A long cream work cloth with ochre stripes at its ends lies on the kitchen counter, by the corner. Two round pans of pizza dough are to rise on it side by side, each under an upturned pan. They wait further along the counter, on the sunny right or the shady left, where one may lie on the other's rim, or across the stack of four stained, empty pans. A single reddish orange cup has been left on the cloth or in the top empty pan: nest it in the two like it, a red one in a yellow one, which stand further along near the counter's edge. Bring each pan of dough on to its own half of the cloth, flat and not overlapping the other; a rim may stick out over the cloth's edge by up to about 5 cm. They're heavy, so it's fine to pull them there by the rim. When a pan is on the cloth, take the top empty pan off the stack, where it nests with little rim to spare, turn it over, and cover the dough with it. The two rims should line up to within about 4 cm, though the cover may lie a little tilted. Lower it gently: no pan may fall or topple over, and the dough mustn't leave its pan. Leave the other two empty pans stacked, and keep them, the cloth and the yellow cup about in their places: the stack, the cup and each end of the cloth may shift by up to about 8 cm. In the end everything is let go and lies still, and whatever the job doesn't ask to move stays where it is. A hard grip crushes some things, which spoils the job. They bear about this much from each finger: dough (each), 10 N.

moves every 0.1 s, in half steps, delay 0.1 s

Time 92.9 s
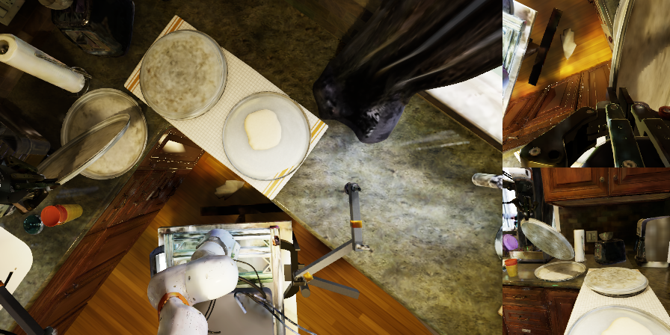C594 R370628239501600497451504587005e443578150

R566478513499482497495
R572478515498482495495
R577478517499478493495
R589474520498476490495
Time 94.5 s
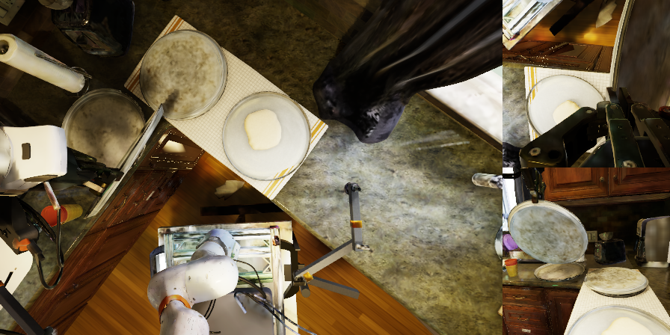C594 R420615246515598490417518553005e450579148

R593488552491474481495
R594490555491474479495
R594490555492472477495
R594492555492472477495
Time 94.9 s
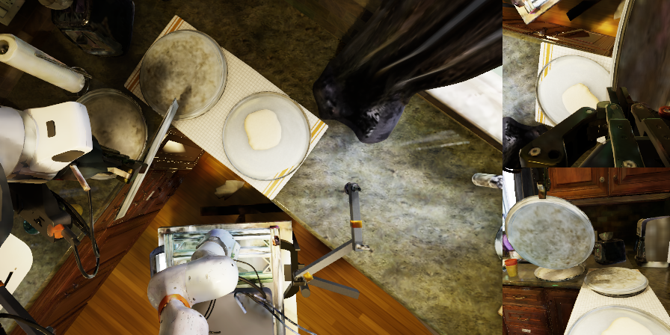C594 R434614250523597489412525540005e450578149

R593494557493472475495
R594496561493472475495
R592498565494472474495
R592504569496470474495
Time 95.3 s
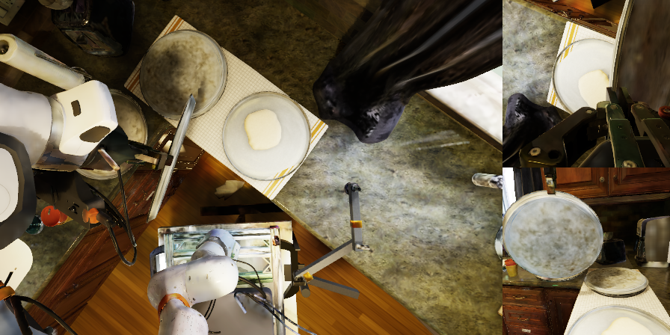C594 R448613254533594489410534527005e451578151

R592508569496470472495
R594512570497470471495
R567512556499478478495
R567512556499476476495
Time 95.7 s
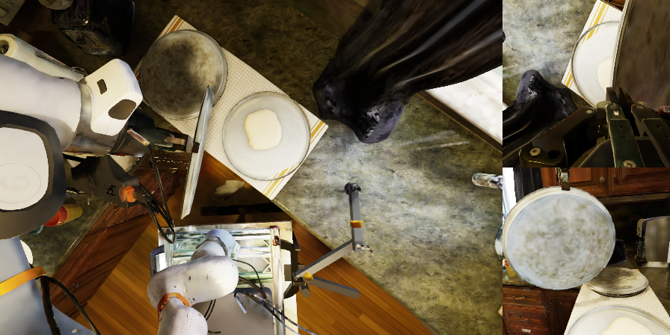C594 R462613261543590492411543514005e451578153

R571514558500474474495
R583514565502470470495
R566512554502476475495
R569514553502476475495
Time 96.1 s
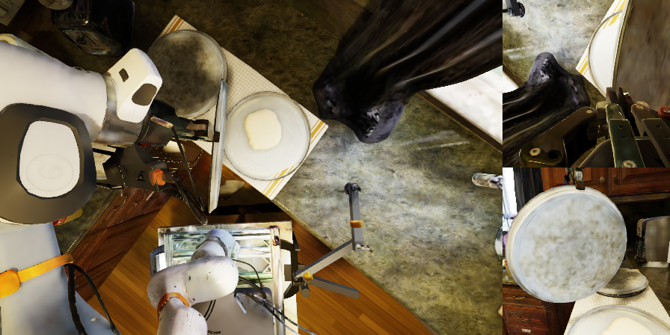C594 R472615266551586496414551504005e452578153

R573512554503474473495
R582512558503470471495
R564510549504474476495
R565510547504474476495
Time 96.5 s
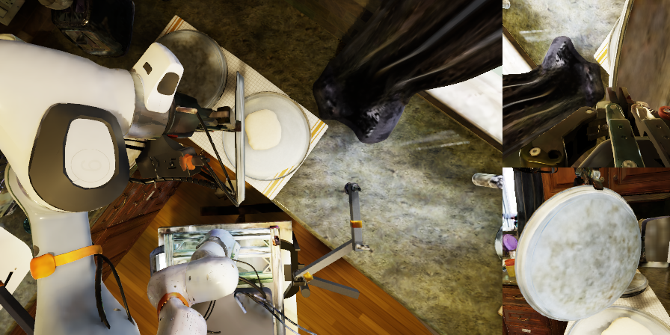C594 R483618272559581502419559496005e453578152

R568508550505470474495
R578508557506468470495
R561508547505474474495
R562510548505472474495
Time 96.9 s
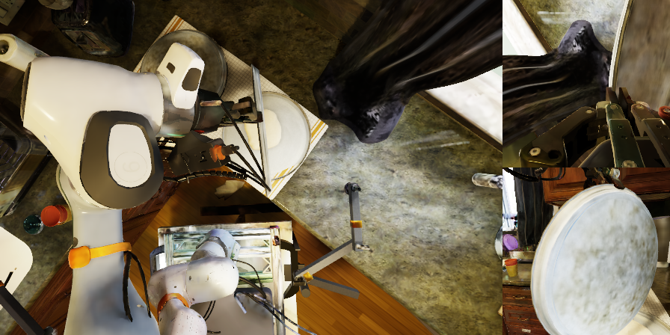C594 R494619277565575510426566489005e454578151

R563508552506470474495
R569508557507468473495
R555506549506472476495
R546504545505474478495
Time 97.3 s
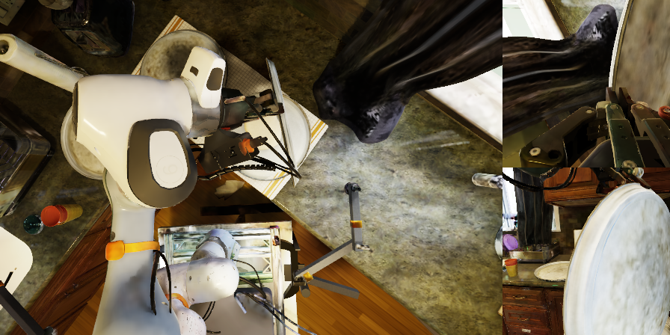C594 R505621282570569518433573483005e455579149

R536502543505476478495
R530500543506476481495
R525500539505478483495
R519500536504480484495
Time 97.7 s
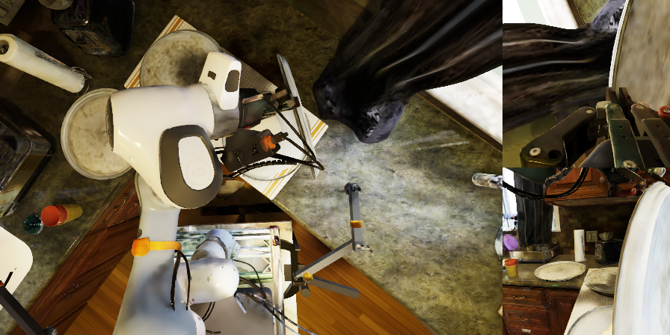C594 R513623285573564525439577480005e455579149

R514498534504482484495
R508496532504484486495
R507496531502484486495
R506496533502486486495
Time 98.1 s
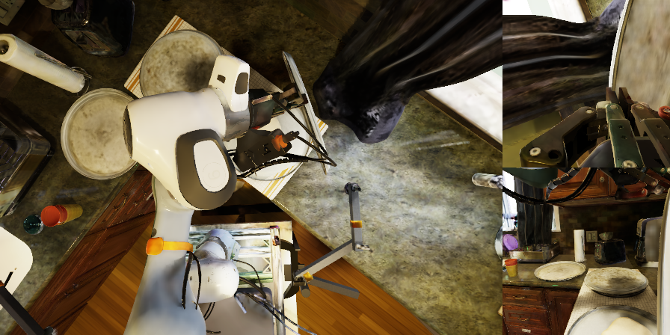C594 R517624287574561529443579479005e456579149

R506496533502484486495
R502496531503486488495
R498498530502488490495
R493496527501490492495
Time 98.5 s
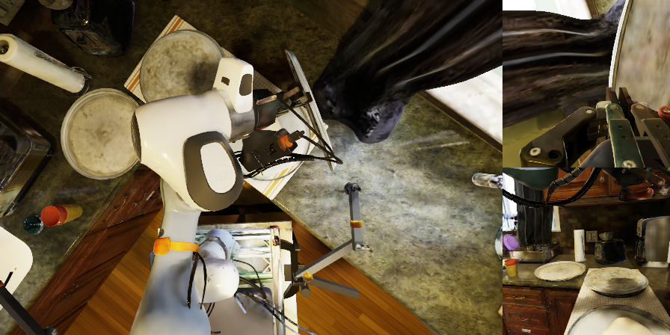C594 R519624287574559532445581478005e456579148

R491496527499490491495
R488494528499490491495
R488494528499490491495
R490496524501492492495
